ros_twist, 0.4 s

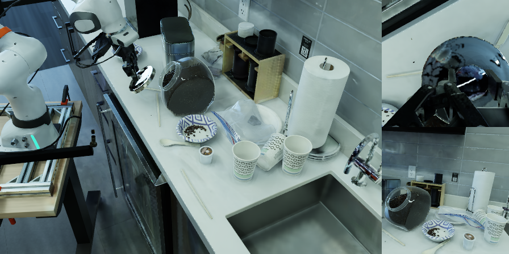R 374 148 131, 25 5 -97, 7 99 7, 43. Camera 506 -1091 921, 5 76 -65, 100 -6 0

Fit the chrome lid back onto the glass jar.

twist: {linear: {x: 0.122, y: -0.079, z: 0.145}, angular: {x: -0.09, y: -0.58, z: 0.29}}
gripper: {position: 0.003}
